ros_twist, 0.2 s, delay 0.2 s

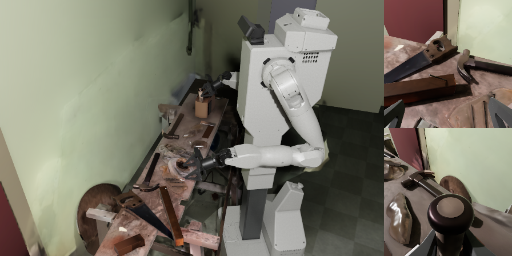R 277 -490 170, 87 31 -37, 34 -94 1, 26. L 452 247 158, 93 -2 -36, -2 -100 0, 89. Camera 575 1577 1328, -9 -82 -56, -99 11 0

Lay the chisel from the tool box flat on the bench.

right_twist: {linear: {x: -0.017, y: -0.006, z: 0.098}, angular: {x: 0.05, y: 0.02, z: -0.01}}
right_gripper: {position: 0.000}
left_twist: {linear: {x: 0.000, y: 0.000, z: 0.000}, angular: {x: 0.00, y: 0.00, z: 0.00}}
left_gripper: {position: 0.089}
